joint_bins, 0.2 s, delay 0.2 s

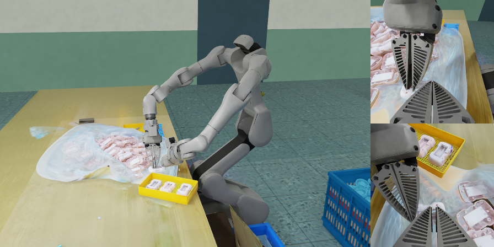R joints -3 -1 -76 -49 18 -43 52, 581 154 31, 6 44 -90, 99 -13 0, 9. L joints -10 46 139 -54 -77 -36 -55, 532 158 32, 9 -80 -59, -99 -11 -1, 0. Camera 964 1688 839, -32 -88 -34, -94 34 0

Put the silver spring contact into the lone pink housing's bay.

129 105 132 83 132 103 127 18 128 128 128 128 128 128 128 0
